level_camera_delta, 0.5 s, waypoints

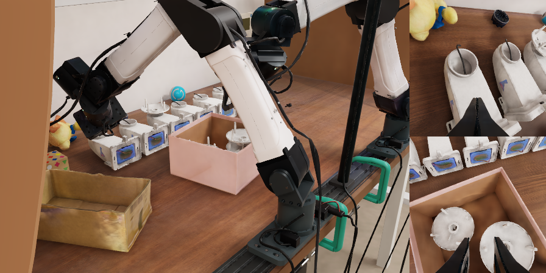R 55 312 902, -39 72 57, 84 2 55, 22. L -248 375 942, -14 59 79, 83 -37 42, 0. Camera 480, 0 40 92, 100 1 0

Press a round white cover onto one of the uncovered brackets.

R504526499502501496499 L502473497511505504500
